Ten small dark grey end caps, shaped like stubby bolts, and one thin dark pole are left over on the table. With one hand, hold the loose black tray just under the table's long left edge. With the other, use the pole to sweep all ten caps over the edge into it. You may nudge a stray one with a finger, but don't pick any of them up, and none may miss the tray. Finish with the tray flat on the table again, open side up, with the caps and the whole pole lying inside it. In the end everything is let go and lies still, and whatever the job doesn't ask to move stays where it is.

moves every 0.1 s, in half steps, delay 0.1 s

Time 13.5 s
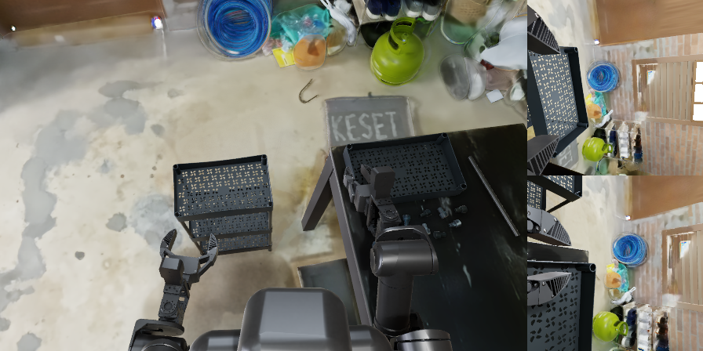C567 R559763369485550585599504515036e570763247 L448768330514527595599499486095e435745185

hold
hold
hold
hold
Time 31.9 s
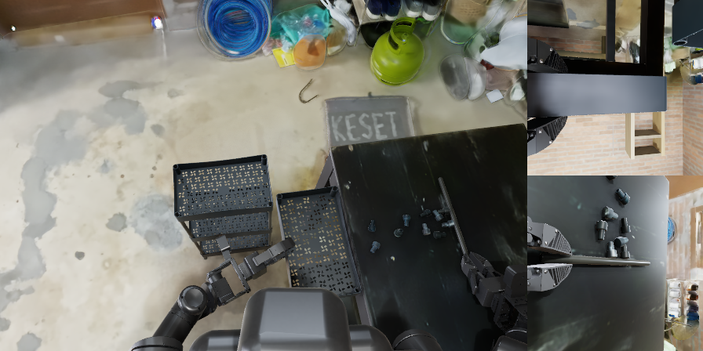C567 R633783310487558580599503514013e594738190 L516793323587500550500400500049e420759228

R429496491
R429496491e480474467
R427498490e486466465
R424498488
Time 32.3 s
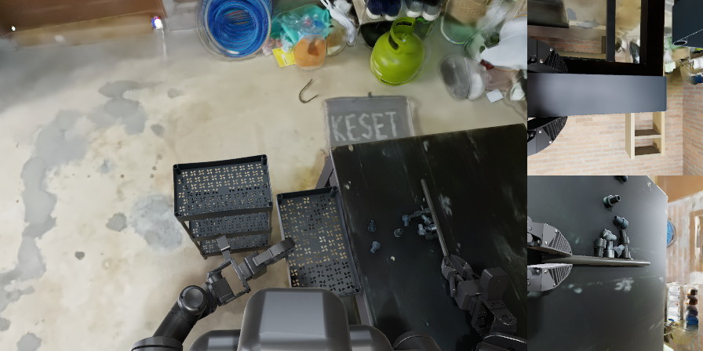C567 R619783309487558581599503513013e588735184 L516793323587500550500400500049e420759228

R422498489
R427498490e490466472
R429498491e503458472
R427498490
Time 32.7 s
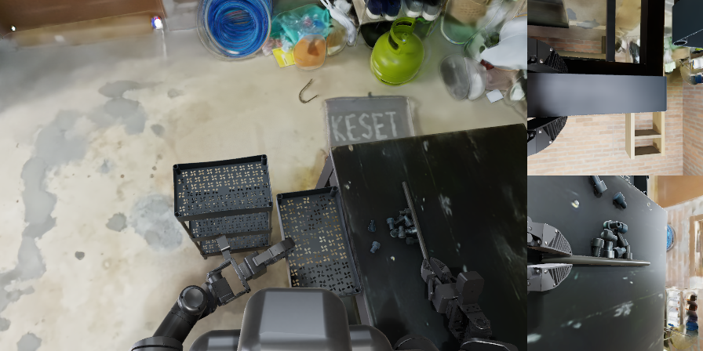C567 R605782307488558581599503513013e584730179 L516793323587500550500400500049e420759228

R422496489
R425496490e502464480
R425496490e515460482
R428498489
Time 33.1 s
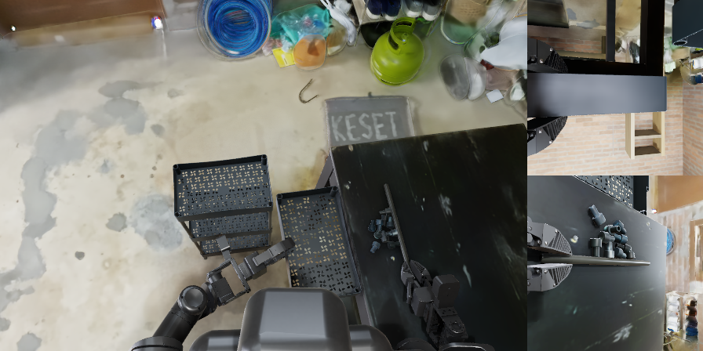C567 R591782305488558581599503513013e584724175 L516793323587500550500400500049e420759228

R433498491
R442496492e521474495
R447496493e535470498
R444498492
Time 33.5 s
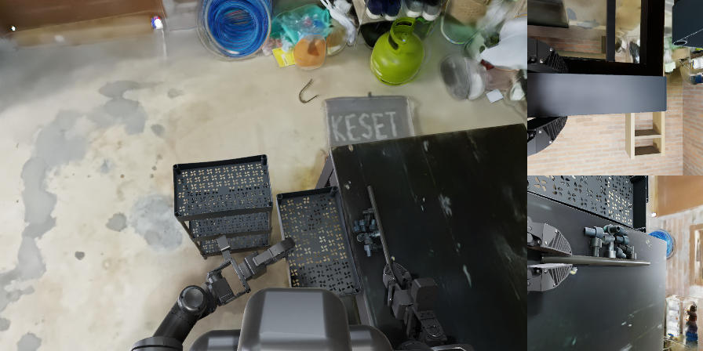C567 R579781303488558581599503513013e586719173 L516793323587500550500400500049e420759228

R442498492
R442496492e525488506
R442496491e533490510
R444496492
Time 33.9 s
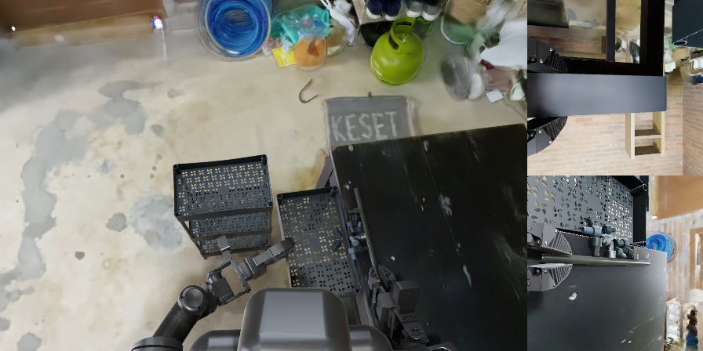C567 R569781302488558580599503513013e590716173 L516793323587500550500400500049e420759228

R449498494
R461498497
R472496497e520502510
R485498499e522500509
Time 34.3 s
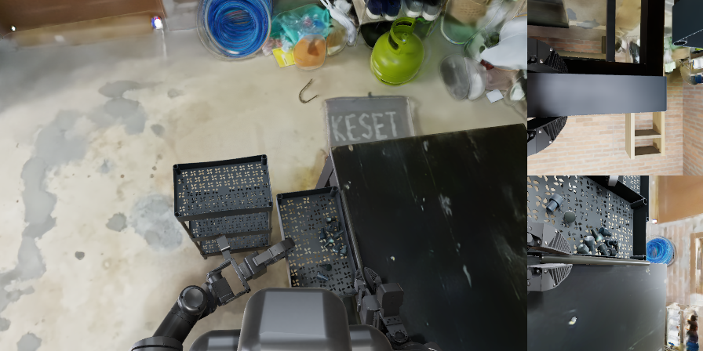C567 R560781300487558580599503514013e592717174 L516793323587500550500400500049e420759228

R494498500
hold
hold
hold
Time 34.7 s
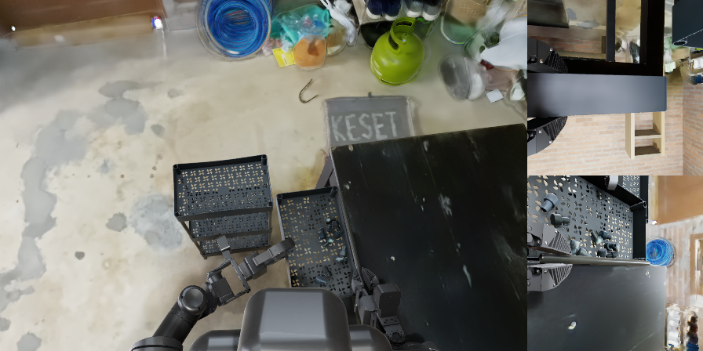C567 R559781300487558580599504514013e594716175 L516793323587500550500400500049e420759228

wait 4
R505496509 L500498500
R510490518 L497498499
R522476539 L492486501
R531468553 L487474500
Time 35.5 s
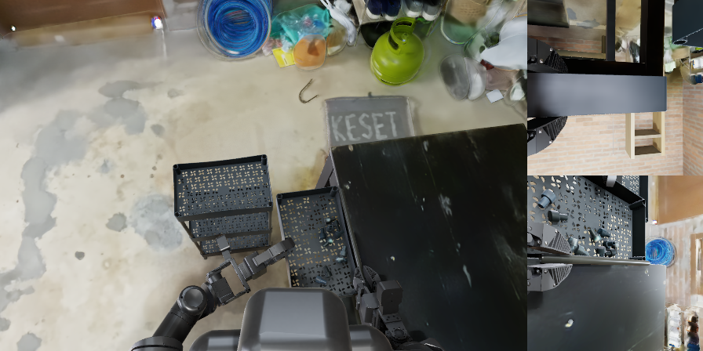C567 R560780302486559580599504514013e595719177 L516792323587500550500400500049e419759228

R539456565 L487446506
R542454566e525560553 L488428508
R545446569e529560566 L502424518
R546442566 L514432523
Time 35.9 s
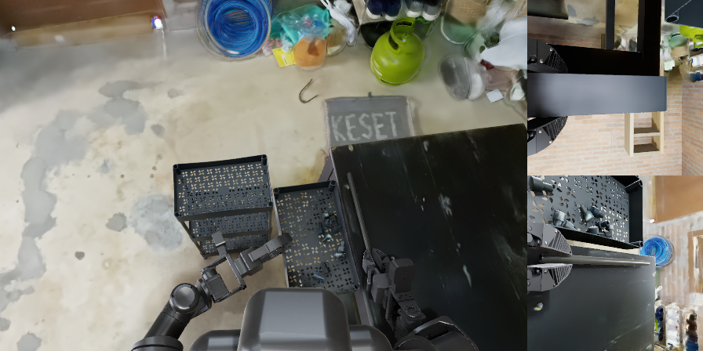C567 R567773313485559579599505514013e597730185 L513782325587501550501400501049e417757227

R541442562 L544452536
R536444555506502498490 L565466547503500501490
R528460539 L581484550
R522472526e526508540 L583494551
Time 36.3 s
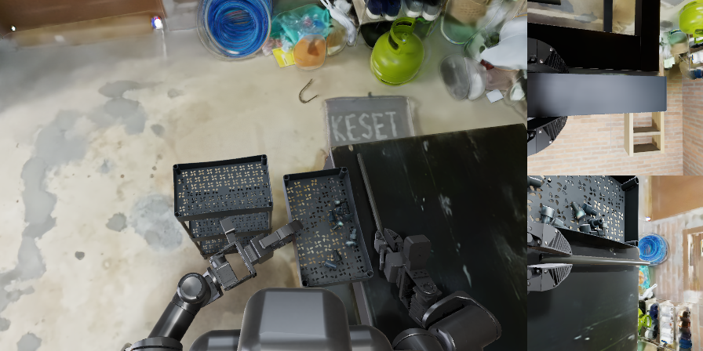C567 R573764323486558580599505514013e600740198 L522774332587502550502400501049e423760233

R508488512e526494519 L589500554501500502490
R506496504 L594500556
L589498554499500503490
L582502548
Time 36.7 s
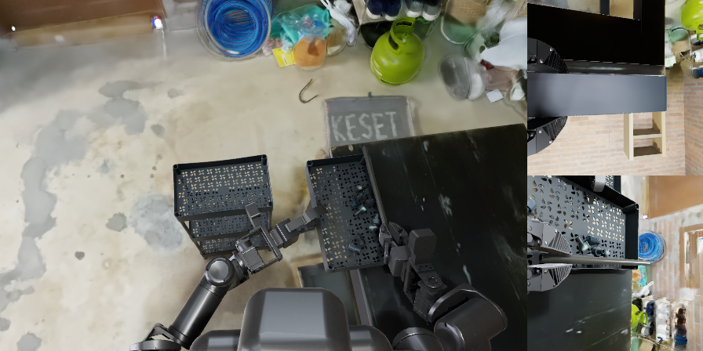C567 R575761326486558581599504514013e604741202 L540774343587503550503400501049e436763244

L561508536
Re516490503 L547514526e513490550
Re518488502 L524516515e490490539
L511518502
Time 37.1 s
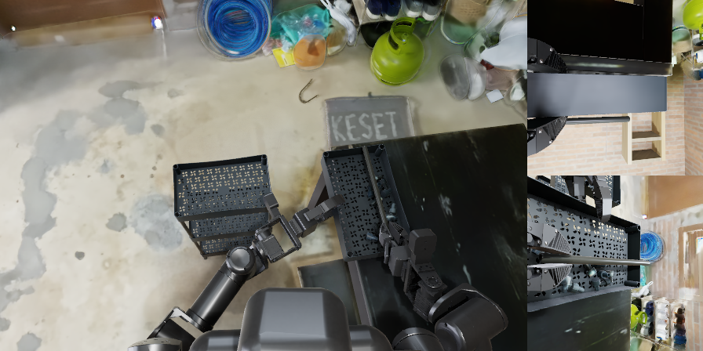C567 R575761326486557581599504514013e604740202 L551776349586503550503400501049e444763253

L504512499
L502508499
L503502501501500502522e482494517
Re518486502 L503502501501500502522e479492520
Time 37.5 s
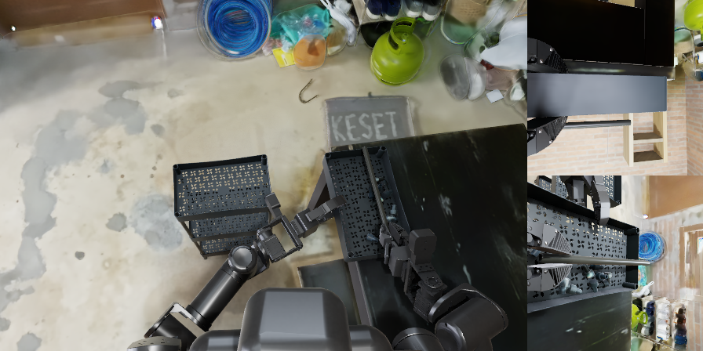C567 R575761326487558581599504514013e605739202 L552777349587503550503400501050e443762256

Re518488502 L502502499503500501519
L501504497501500502508
L500506500
hold
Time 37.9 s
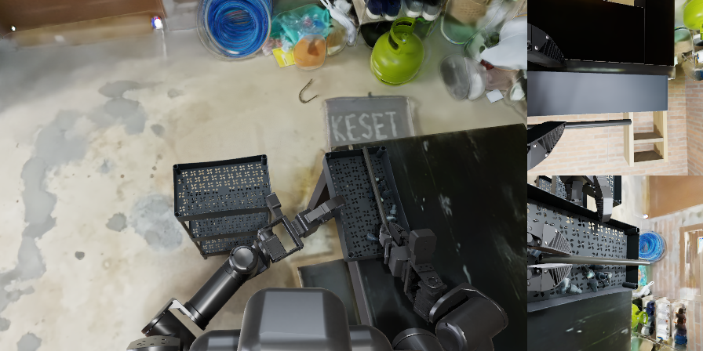C567 R575761326487558580599504514013e607738202 L552777349586504550504400501070e441761257

hold
hold
hold
hold
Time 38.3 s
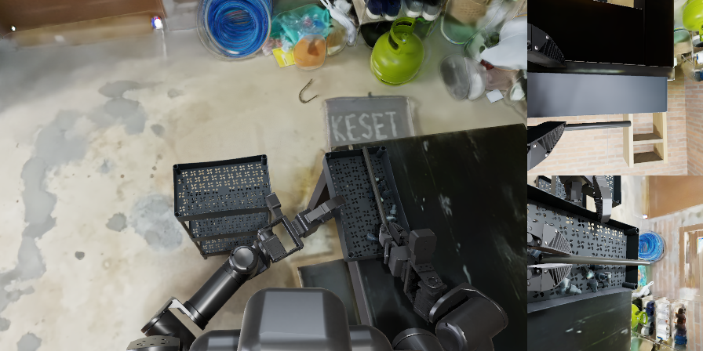C567 R575761326487558581599504514013e607738202 L552778350586504550504400501070e440761257

hold
L485500494
L469500490
L452502485
L443500482
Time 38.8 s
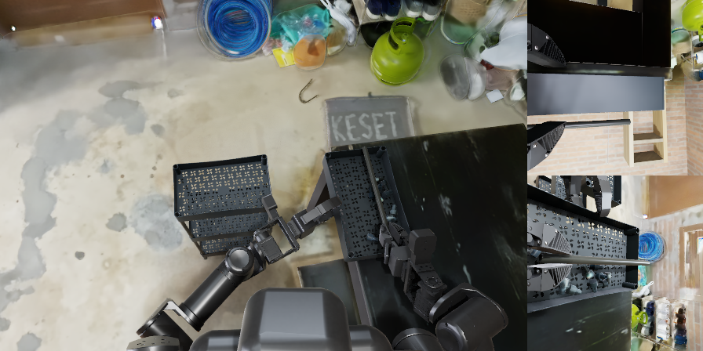C567 R575761326487558581599504514013e607738202 L548778348586504550504400501070e437761256

L457500485500500500460
L476500491500500500460e472494497
L496496495499500498460e485496505
L504498499500500500471
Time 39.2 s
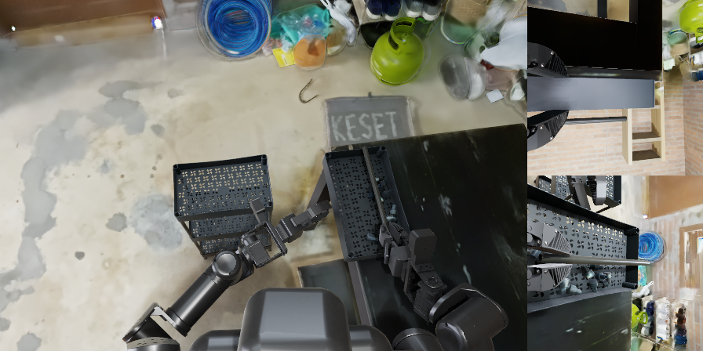C567 R575761326487558581599504514013e607738202 L541777346586504550504400501037e431760254

L522496501500500500483
L535496505500500500491
L548498504
L549502506
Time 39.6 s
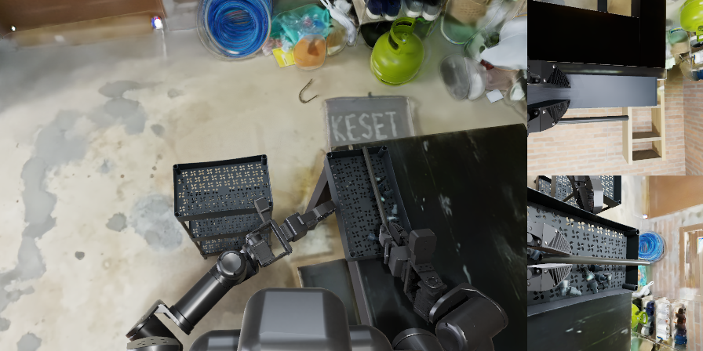C567 R575761326487558581599504514013e607738202 L545777347586504550504400501015e433761255

L551502506
L551502506
L541502503e521494524
L530502502e511492526
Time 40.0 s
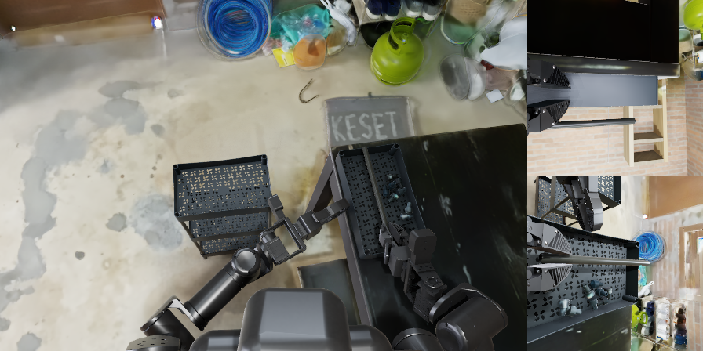C567 R575761326487558581599504514013e607738202 L555776348586504551504400501014e440761258

L517504500
L506504500
hold
hold
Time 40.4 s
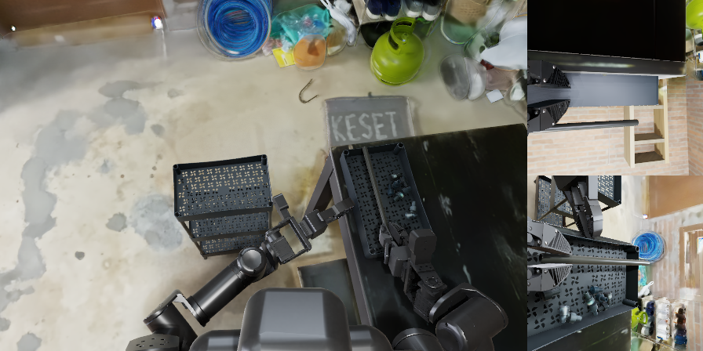C567 R575761326487558581599504514013e607738202 L557777348586504550504400501014e440760260

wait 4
R503512501497500499490 L489496493
R504522501496498499490 L478494484
R504540501491494499490 L450490473
R503556501487492498490 L432484462
R500554500489494498490 L419480456500500500540
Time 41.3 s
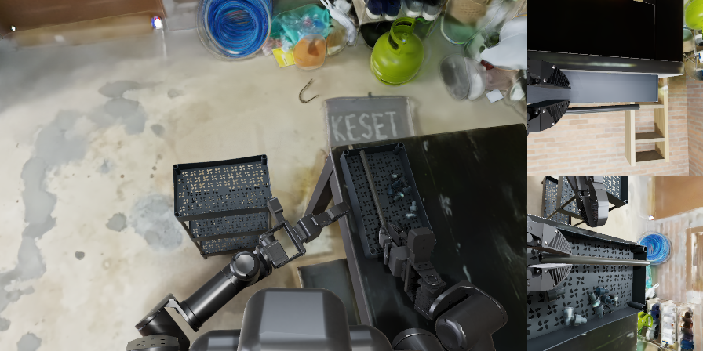C567 R576767326485561577599504516013e609737203 L551775344586504550504400501014e434760257

R500546500493494498490 L418476452500500500540
R497530499e511488500 L435482465500500500537
R499520498 L459488478500500500518
R499510498 L482494489502500499508
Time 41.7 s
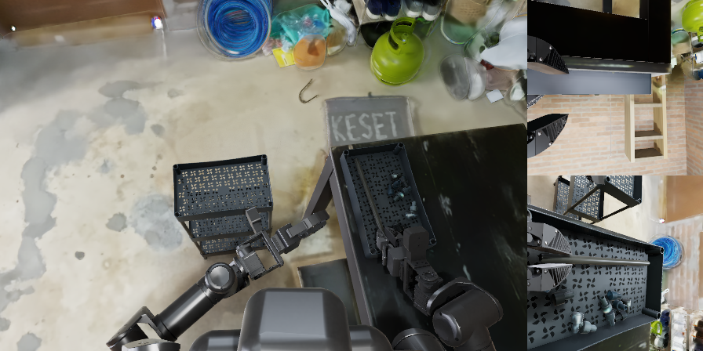C567 R576775326483565574598504519013e611735204 L538771336587504550504400501055e421758249

R500504500 L492498496
hold
hold
hold
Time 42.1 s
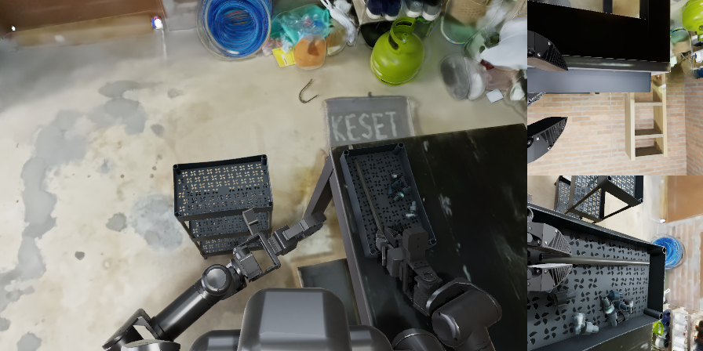C567 R576776326483565574598504519013e612735204 L536771335587503550504400501060e420758248

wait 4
R499500498500500500514
R500500500500500500513
R502486499500500500511
R504472499
R515444499
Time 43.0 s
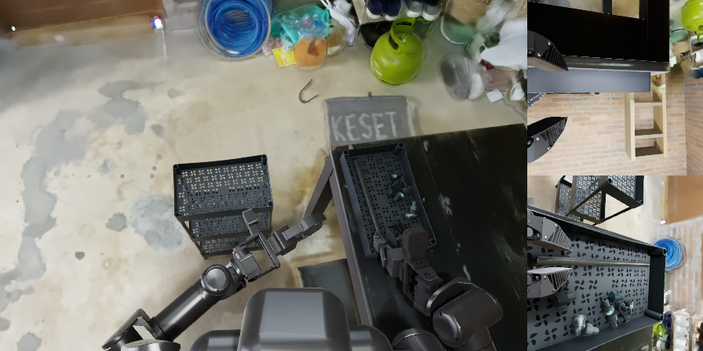C567 R575775325482565574598504520024e612735205 L536771335587504550504400500060e420758248

R520428497
R542422500504502499535
R555426500504502499535
R555444500503504497527
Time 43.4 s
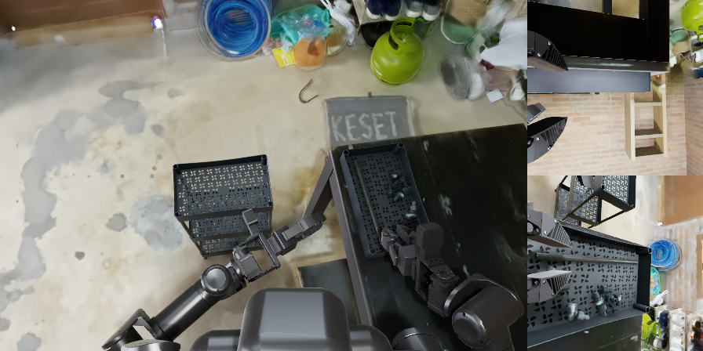C567 R580762324481565573598506520041e614734206 L536771335587504550504400500060e420758248

R545462501501504497510
R523482500e515478495
R513494502e509484495
R504502499
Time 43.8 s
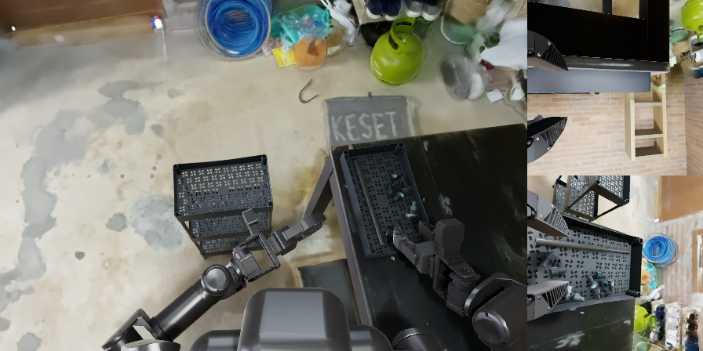C567 R586755324483565574598505519059e617731207 L536771335587504550504400500060e420758248

hold
hold
hold
hold
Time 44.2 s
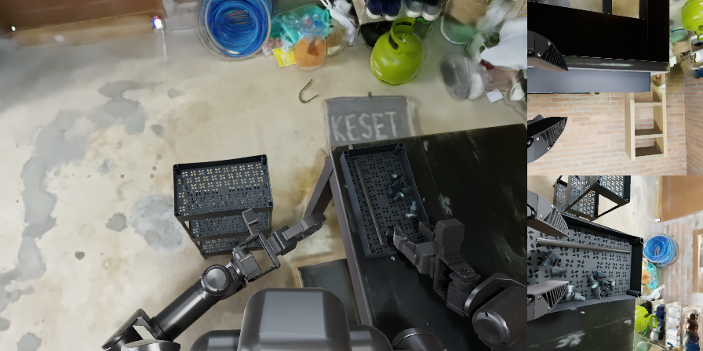C567 R586755324483565574598504519059e617730206 L536771335587504550504400500060e420758248

hold
hold
hold
hold
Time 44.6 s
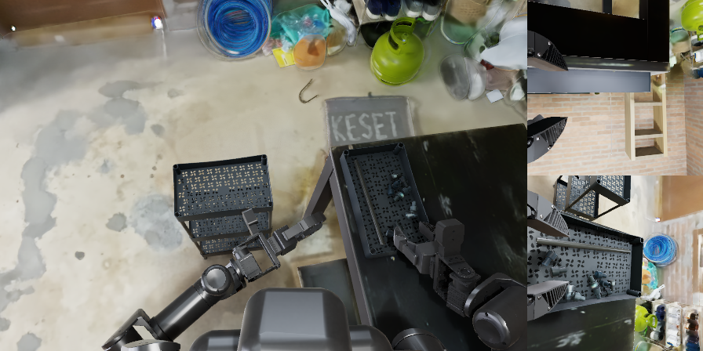C567 R586755324483565574598504519059e617730206 L536771335587503550504400500060e420758248

hold
hold
hold
hold
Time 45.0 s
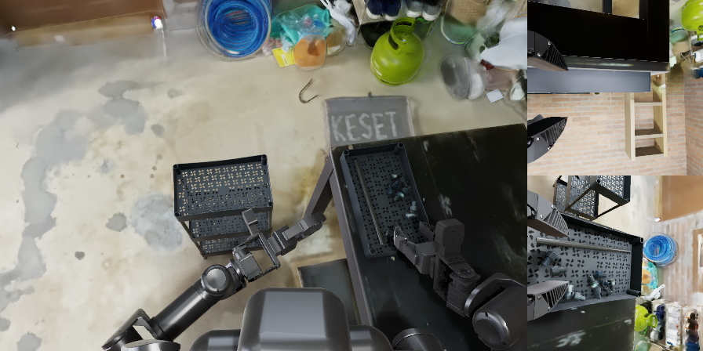C567 R586755324483565574598504519059e617730206 L536771335587503550504400500060e420758248

done
